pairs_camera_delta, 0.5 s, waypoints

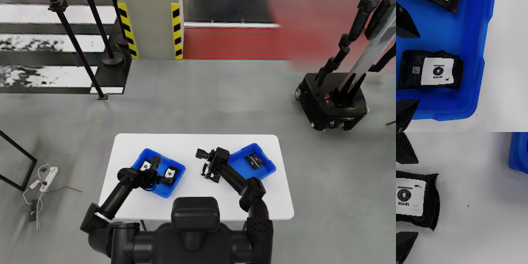R 66 257 1523, -21 49 84, 30 -79 53, 96. L -208 279 1440, 25 14 96, 93 24 -28, 88. Camera 1431, 0 -57 -82

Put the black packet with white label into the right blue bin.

R: position x=-3 y=+9 z=+14 rotation rx=-0.3 ry=-0.1 rz=+0.4 grip=+1 | L: position x=+0 y=+1 z=+0 rotation rx=-0.1 ry=+0.0 rz=-0.1 grip=-1
